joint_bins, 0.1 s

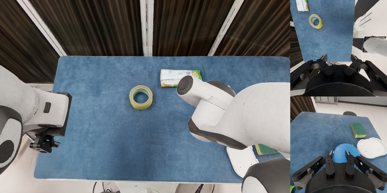R joints 5 22 -1 -133 -60 130 96, 469 -339 53, -4 -67 -74, -100 -3 8, 43. L joints -1 -40 0 -153 0 112 44, 331 243 316, 0 0 -100, -100 1 0, 85. Camera 224 -13 849, 36 3 -93, 3 -100 -2

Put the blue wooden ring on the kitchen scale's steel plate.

128 128 128 128 129 127 128 11 128 128 128 128 128 128 128 255
